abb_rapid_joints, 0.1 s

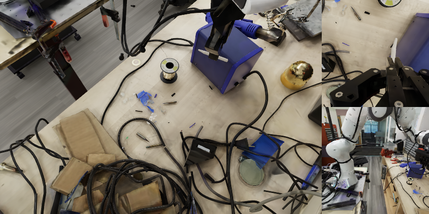R joints -9 32 13 -92 -10 126 -7, 696 25 168, 2 -2 -100, -24 97 -2, 6. Camera 824 -305 555, -30 33 -89, 75 66 0
MoveAbsJ [-9.0,32.3,13.4,-92.4,-9.7,126.5,-6.6], vmax, fine, tool0;
g_MoveTo 6.2;

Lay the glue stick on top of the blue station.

MoveAbsJ [-6.4,29.7,14.7,-92.6,-8.1,122.2,-2.1], vmax, fine, tool0;
g_MoveTo 0.0;
